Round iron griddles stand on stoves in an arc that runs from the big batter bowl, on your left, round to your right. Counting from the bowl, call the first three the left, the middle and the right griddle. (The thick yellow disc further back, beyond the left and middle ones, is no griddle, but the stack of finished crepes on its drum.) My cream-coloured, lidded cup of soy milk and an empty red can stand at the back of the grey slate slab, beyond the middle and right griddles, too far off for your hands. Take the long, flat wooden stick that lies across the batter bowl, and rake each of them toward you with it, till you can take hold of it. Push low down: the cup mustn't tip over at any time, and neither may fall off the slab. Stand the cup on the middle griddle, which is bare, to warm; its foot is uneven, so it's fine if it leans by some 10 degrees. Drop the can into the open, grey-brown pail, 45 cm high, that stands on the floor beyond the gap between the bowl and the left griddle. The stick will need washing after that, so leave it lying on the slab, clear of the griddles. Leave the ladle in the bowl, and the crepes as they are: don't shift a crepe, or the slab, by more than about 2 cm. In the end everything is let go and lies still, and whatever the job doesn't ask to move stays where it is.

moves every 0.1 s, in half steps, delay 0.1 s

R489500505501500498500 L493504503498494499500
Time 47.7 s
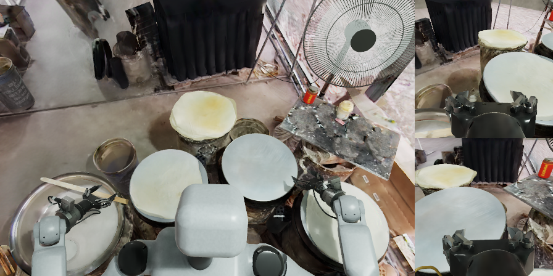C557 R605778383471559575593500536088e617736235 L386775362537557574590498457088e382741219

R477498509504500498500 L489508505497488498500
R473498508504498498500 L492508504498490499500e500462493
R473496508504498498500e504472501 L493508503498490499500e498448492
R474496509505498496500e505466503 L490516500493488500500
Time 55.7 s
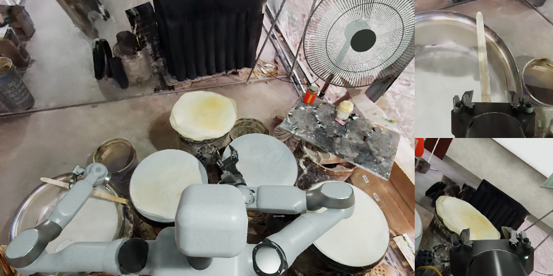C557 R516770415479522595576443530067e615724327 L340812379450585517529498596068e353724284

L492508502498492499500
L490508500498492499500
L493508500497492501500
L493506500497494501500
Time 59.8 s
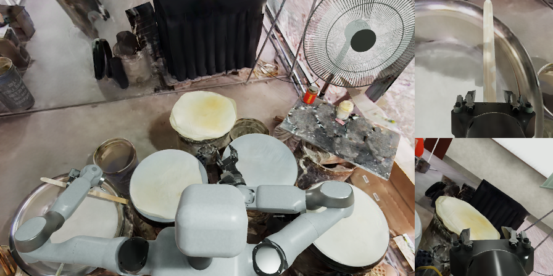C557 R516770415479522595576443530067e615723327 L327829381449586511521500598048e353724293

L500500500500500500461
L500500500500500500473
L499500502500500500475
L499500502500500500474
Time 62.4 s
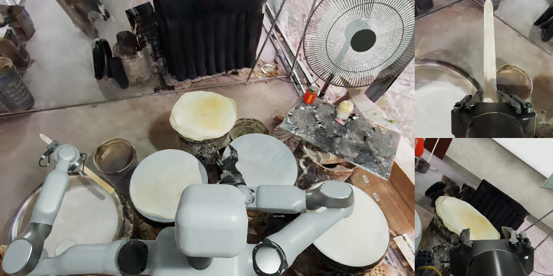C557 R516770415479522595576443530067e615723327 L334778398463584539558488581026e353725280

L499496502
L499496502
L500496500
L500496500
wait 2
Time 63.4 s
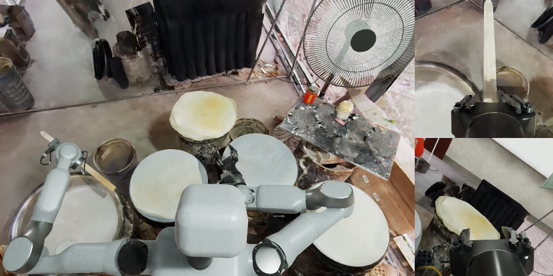C557 R516770415479522595576443530067e615723327 L336776403463583542559486580026e353724284

L610470637513516502490e512480610
L641468656517518500490e523480627
L674468664521520497490e536482638
L704470663522522496490e551486646
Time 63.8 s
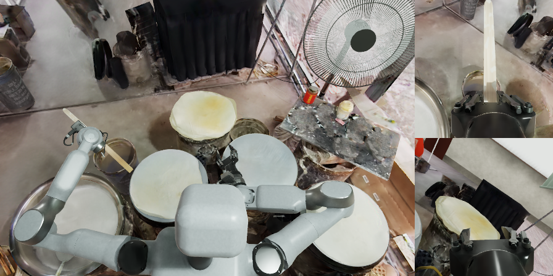C557 R516770415479522595576443530067e615723327 L360769432468577555567477571026e357721306

L732472653522524493490e567490650
L755476637521524490490e584496647
L767480616520524489490e597500638
L771484592519524486490e604506624
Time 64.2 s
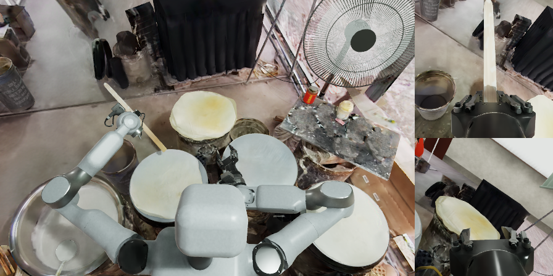C557 R516770415479522595576443530067e615723327 L408762462482568571575463555026e370719334

L763486568517522485490e608510608
L746492544513520485490e606512589
L719494523510518485490e597512571
L679494511509516487490e581512552
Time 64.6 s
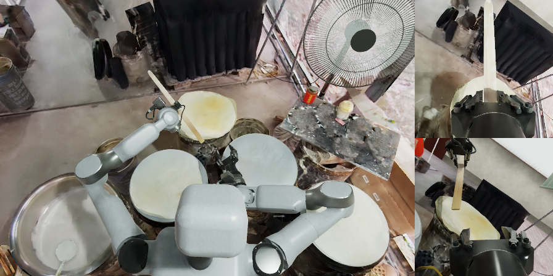C557 R516770415479522595576443530067e615723327 L459759474500560580577449538026e390720354

L633496501507512490490e561512534
L578502500503506495490e539508521
L530504499e516504508
L504504501
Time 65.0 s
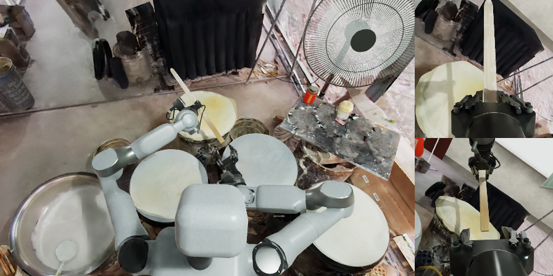C557 R516770415479522595576443530067e615723327 L483757475510556582577443530026e402722361

L499504502
L499504502
L500504500
L500504500
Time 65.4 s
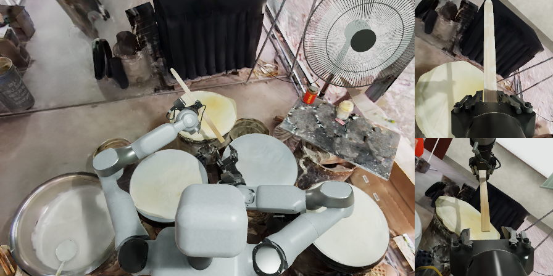C557 R516770415479522595576443530067e615723327 L483757475509556582577443530026e402722361

L500504500
hold
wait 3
R495504514
R494508527
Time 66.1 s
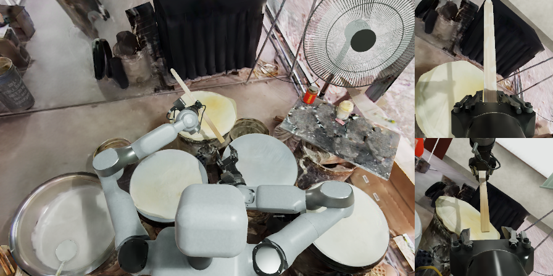C557 R515770416479522595576443530067e614723328 L483758475509556582577443530026e402722361

R491512549
R490516561
R493512549
R496512538
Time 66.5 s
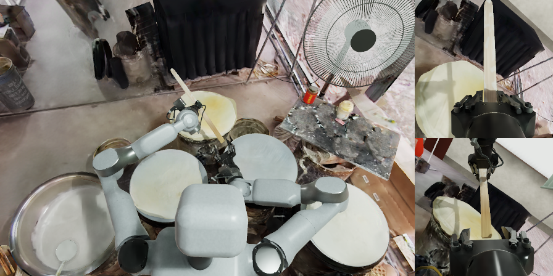C557 R513771425479522595576443530067e611724332 L483758475509556582577443530026e402722361

R494512534
R494510534
R497508529
R497508522
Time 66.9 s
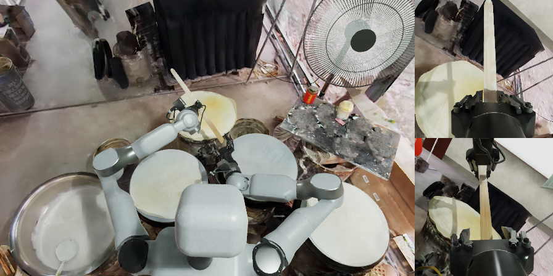C557 R512773432479522595576443530067e608724336 L483758475509556582577443530026e402722361

R498506513
R496506509
R496506509
R497508512e490492510
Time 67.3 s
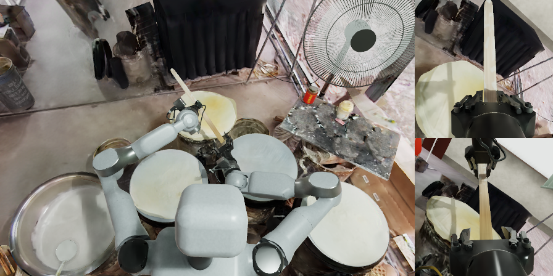C557 R512774435479521595576442530067e607724337 L483758475509556582577443530026e402722361

R498506513e490490510
R497504515
R499504509
R501504503500500500460
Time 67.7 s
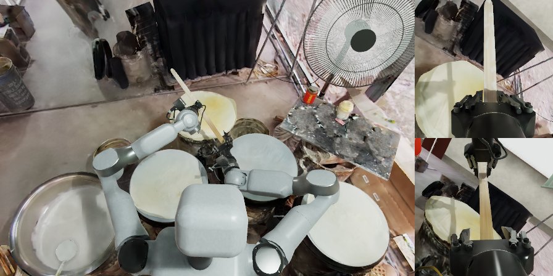C557 R511774438479522595576443530067e605723339 L483758475509556582577443530026e402722361

R500504500500500500460
R500504500500500500460
R501504498500500500463
R501504498500500500475
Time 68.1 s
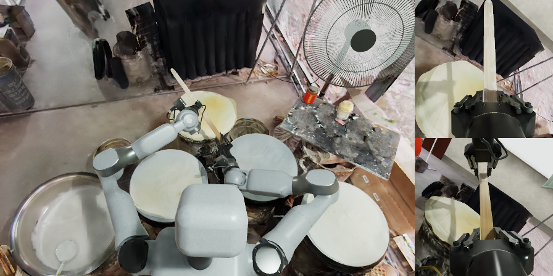C557 R511774438479521595576443530026e605723339 L483758475509556582577443530026e402722361

R501504498500500500475
R501504498500500500475
hold
hold
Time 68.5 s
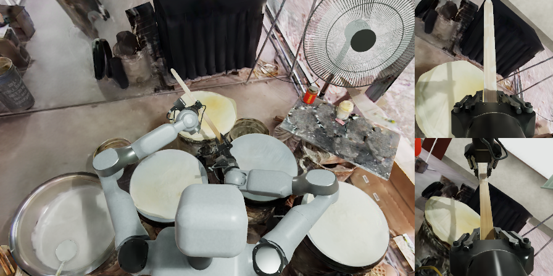C557 R511775438479521595576443530026e605723339 L483758475509556582577443530026e402722361

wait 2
L500500500500500500529
L500500500500500500529
L500500500500500500525
R499492502 L500500500500500500509
R499492502
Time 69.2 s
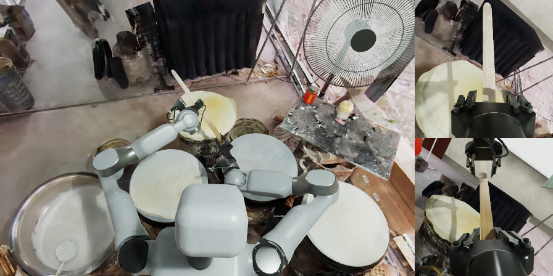C557 R511776437479522595576443530026e605724339 L483758475509556582577443530053e402722361

R499494502
R499494502
R499496502
R499496502 L497488486
L497476472
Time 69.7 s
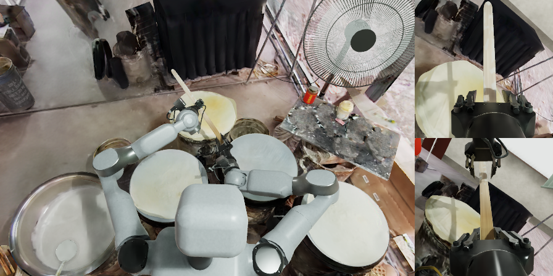C557 R511775438479521595576443530026e605723339 L483758474509556582577443530054e401722361

L498458457503504499511
L497450447506510502511
L492458456510520507510
L494468467513530509500
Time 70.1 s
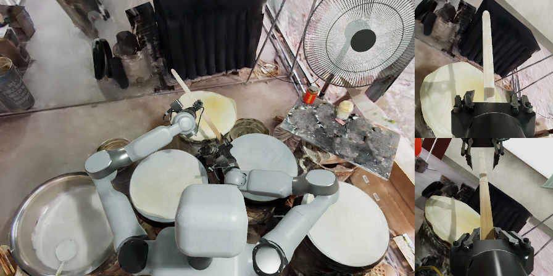C557 R511775438479521595576443530026e605723339 L481751467512554583579444525064e395719357

L488480475515534510500
L487484477517534511500
L487488477517534511500
L490490476515536510500
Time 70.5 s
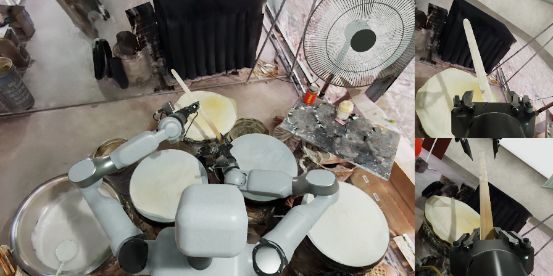C557 R511775438479521595576443530026e605723339 L479745462529546584586448499067e383719349

L486492478514536512506
L485490480515534513506
L485488480517534511507
L485486480515534510500
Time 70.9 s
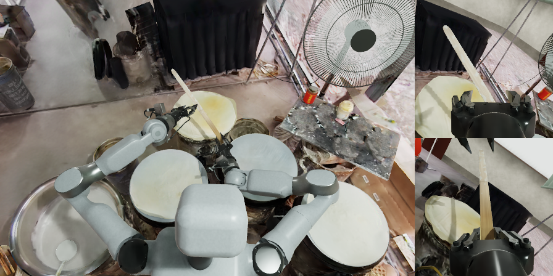C557 R511775438479521595576443530026e605723339 L478742458547539579586458470073e374720339

L481488482515532510500
L481486485517532511500
L482486483515534513505
L481484485515532510505
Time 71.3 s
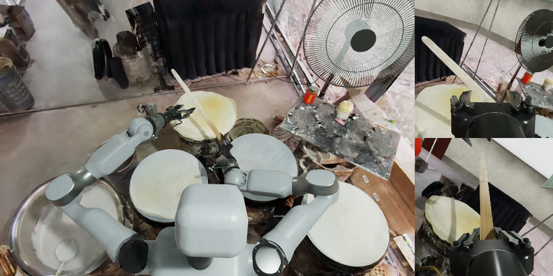C557 R511775438479521595576443530026e605723339 L476739453563535569577470445076e369720333

L479484488515532510505
L478488485517532511500
L477484487517532511500e499474497
L480484487515532510500e505470503
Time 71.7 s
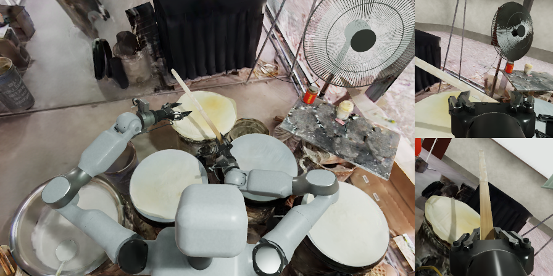C557 R511775438479521595576443530026e605723339 L473736449577533556562483424081e368718331

L481484489515532513505
L483486489517532511505
L486486493512524508505
L488490497508516506500
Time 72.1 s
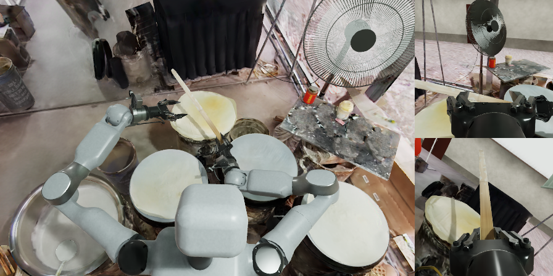C557 R511775438479521595576443530026e605723339 L470733446585534540544497410086e369714332

L497494498505508503500
hold
hold
hold
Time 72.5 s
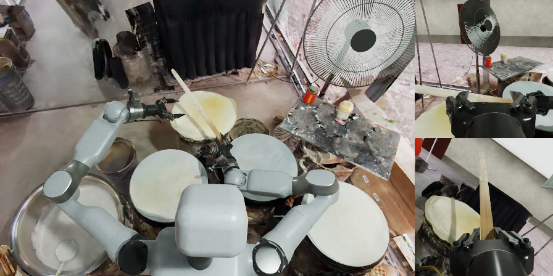C557 R511775438479521595576443530026e605723339 L469732445586534537539500408087e370713334

R505498503498502503490e501500498
R518492517498508511490e501500498
R540484534498516521490e501500498
R564478548498526528490e501500498
R586472558498536535490e501500498
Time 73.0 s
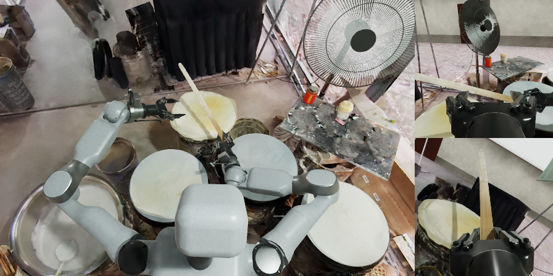C557 R515773442484521596584452525026e605723339 L469732445586534537539500408087e370713334

R601470564498542545490e501500498
R619472564498548549490e501500498
R633478557498552552490e502498497
R643482546499556555490e502498497
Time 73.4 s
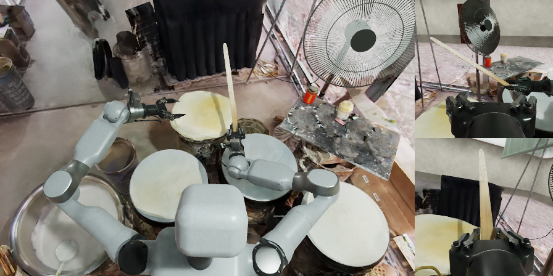C557 R536768454507522597599484497026e605723339 L469732445586534537539500408087e370713334

R647494532498560557490e502500497
R643502517497562558490e502500497
R631514502497560558490e502500497
R615522491497558554490e502500497
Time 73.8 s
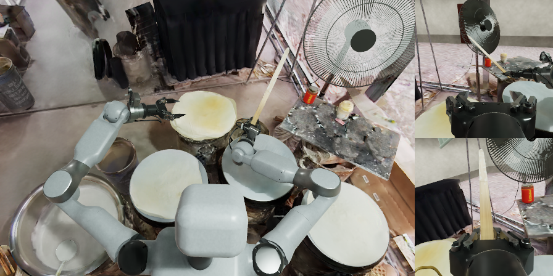C557 R564769459535534587587524456026e606723339 L469732445586534537539500408087e370713334

R597528481496554548490e501500498
R575528476495546543490e501500498
R553526476495536535490e502500497
R538520480496528527490e502500497
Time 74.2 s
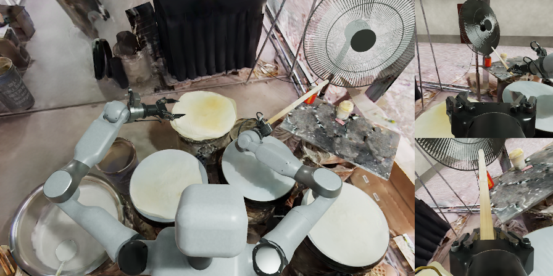C557 R581774455549551571553547429026e606723339 L469732445586534537539500408087e370713334

R525512488497518515490e501500498
R511504495499506504490e500500500
R502502497
hold
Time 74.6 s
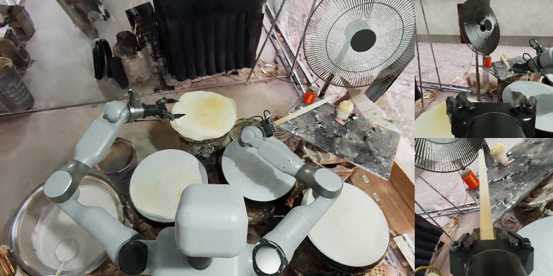C557 R585776453551556565541550424026e606723338 L469732445586534537539500408087e370713334

R504504498
R504504498
R504504498
R503502499
hold
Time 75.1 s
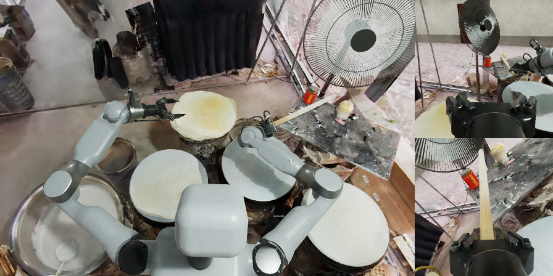C557 R585776452551556565541550424026e606723339 L469732445586534537539500408087e370713334

hold
R504504508497502501490
R509506518497504501490
R514508533496508502490
R517514543493510503490
R521514551493510503490
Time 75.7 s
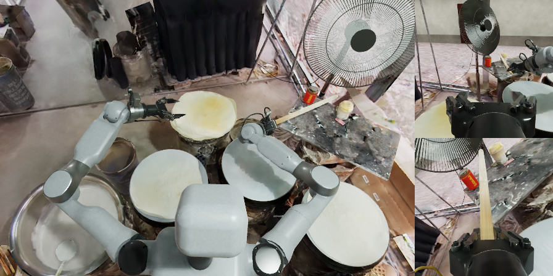C557 R587778457553558562538548421026e603723342 L469732445586534537539500408087e370713334

R524514553493510503490
R526516551493512503490
R527516550494512501490e445496542
R525516548493512500490e440494542
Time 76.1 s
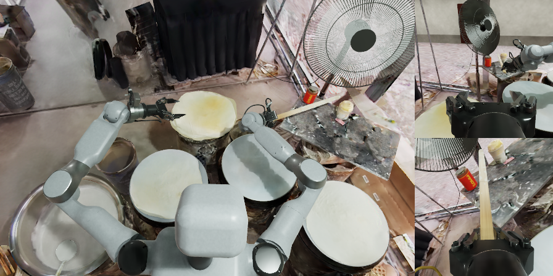C557 R592781467556562555532545417026e594724349 L469732445586534537539500408087e370713334

R530510549493512500490
R530510545496510502490
R532518534495510504490
R532526517495508504490
